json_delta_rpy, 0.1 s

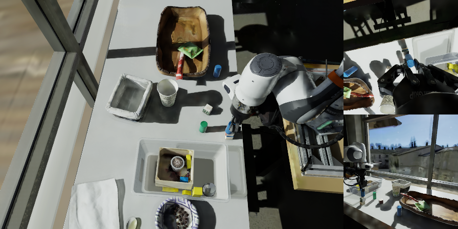R 360 111 123, 0 0 -100, 20 98 0, 29. Camera 560 485 904, 3 -46 -89, -100 -7 0

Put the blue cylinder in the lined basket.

{"arm": {"position": {"x": 18.1, "y": -5.2, "z": 11.1}, "grip": 0.00}}
